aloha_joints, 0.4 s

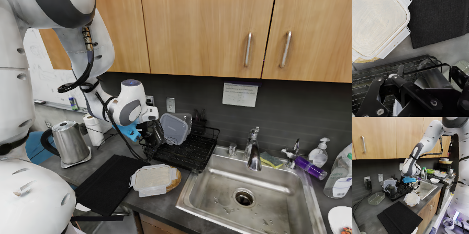R joints -2 15 13 -143 12 171 13, 515 103 310, 20 14 -97, 25 95 18, 88. Camera -61 -336 808, 81 36 -46, 38 -93 -6
[-0.037, 0.257, 0.226, -2.502, 0.212, 2.983, 0.229, 0.99]

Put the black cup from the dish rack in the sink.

[0.210, 0.264, -0.004, -2.405, -0.154, 3.031, 0.286, 0.99]
